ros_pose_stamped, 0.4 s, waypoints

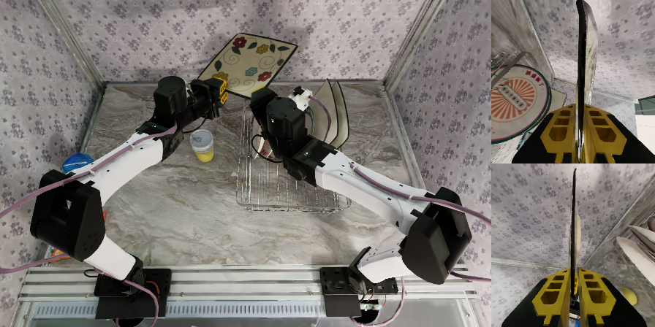R 391 -40 321, 96 25 -15, -6 -35 -94, 7. L 448 54 293, 77 -62 -16, 26 8 96, 5. Camera -111 -4 852, 50 0 -87, -1 -100 -1
right_pose: {position: {x: 0.3910, y: -0.0399, z: 0.3213}, orientation: {x: -0.669, y: 0.359, z: -0.477, w: 0.443}}
right_gripper: {position: 0.0071}
left_pose: {position: {x: 0.4484, y: 0.0537, z: 0.2927}, orientation: {x: 0.645, y: 0.403, z: 0.210, w: 0.614}}
left_gripper: {position: 0.0050}

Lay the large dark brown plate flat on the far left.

right_pose: {position: {x: 0.3860, y: -0.0406, z: 0.3197}, orientation: {x: -0.672, y: 0.359, z: -0.476, w: 0.440}}
right_gripper: {position: 0.0243}
left_pose: {position: {x: 0.4479, y: 0.0537, z: 0.2924}, orientation: {x: 0.646, y: 0.403, z: 0.211, w: 0.613}}
left_gripper: {position: 0.0000}
